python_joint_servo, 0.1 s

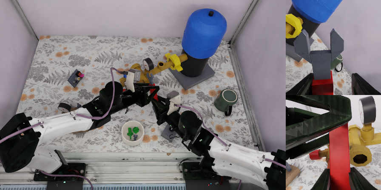R joints 53 50 16 29 17 13, 234 -81 219, 81 58 -10, 56 -81 -19, 18. L joints -52 82 46 29 6 -38, 263 -67 266, 52 -85 -12, -62 -47 62, 42. Camera -161 4 956, 49 -4 -87, -1 -100 4
right.servo_j([0.932, 0.871, 0.273, 0.501, 0.288, 0.221])
right.gripper.move(0.018)
left.servo_j([-0.915, 1.430, 0.809, 0.500, 0.111, -0.663])
left.gripper.move(0.042)

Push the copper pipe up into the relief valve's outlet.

right.servo_j([0.921, 0.865, 0.273, 0.494, 0.306, 0.222])
right.gripper.move(0.000)
left.servo_j([-0.915, 1.431, 0.796, 0.471, 0.112, -0.662])
